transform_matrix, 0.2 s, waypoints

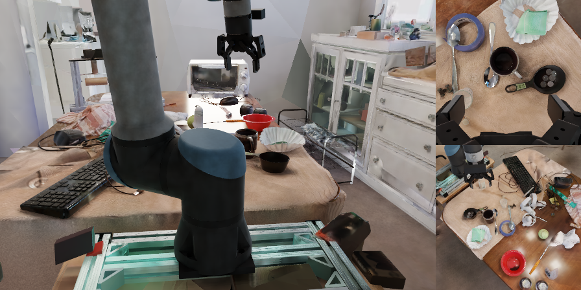R 463 -136 301, 15 -13 -98, -65 -76 0, 85. Camera -559 56 440, 93 -11 -34, -12 -99 0
matrix: 0.749 -0.645 0.151 0.463 -0.633 -0.764 -0.126 -0.136 0.197 -0.001 -0.980 0.301; gripper: 0.085

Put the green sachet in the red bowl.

matrix: 0.751 -0.642 0.155 0.471 -0.628 -0.767 -0.132 -0.145 0.204 0.002 -0.979 0.299
